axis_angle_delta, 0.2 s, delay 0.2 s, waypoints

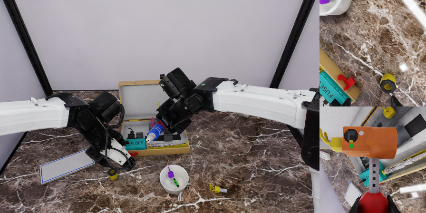R 346 -7 150, 40 42 -81, -49 -65 -58, 30. L 246 143 94, 8 -28 -96, -75 61 -24, 50. Camera -169 -1 663, 76 0 -65, 0 -100 -1

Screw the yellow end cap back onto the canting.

right position: 0.0 0.0 0.0; rotation: 0.80 0.39 -0.45 0.3; gripper: 1.7
left position: -0.2 1.8 -2.9; rotation: 0.62 0.07 -0.78 19.2; gripper: 5.0
